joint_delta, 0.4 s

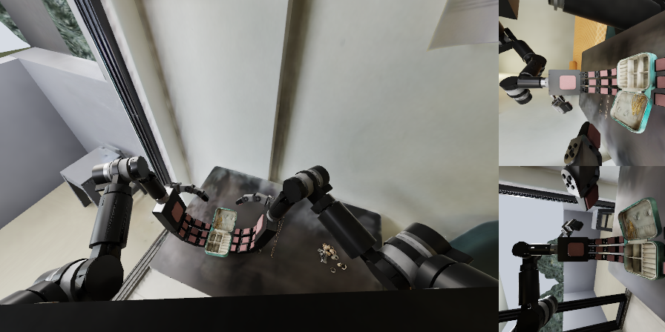R joints 144 -101 -123 -50 32 90 135, 540 36 207, 83 34 -44, -55 62 -56, 117, tips -38 84 167, 76 207 223, 74 232 196, 70 254 167. L joints 42 101 72 54 12 -101 107, 563 147 198, 68 -59 -44, 68 30 66, 117, tips -34 -91 164, 61 -216 209, 59 -238 180, 54 -260 151. Torso joints 13. Base. Camera 104 1 924, 69 -3 -73, -3 -100 1

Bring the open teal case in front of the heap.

R489518498465505523492500t500500500i499500500m500500500 L522516510533502492481500t500500500i500500500m500500500r500500500 B500500500
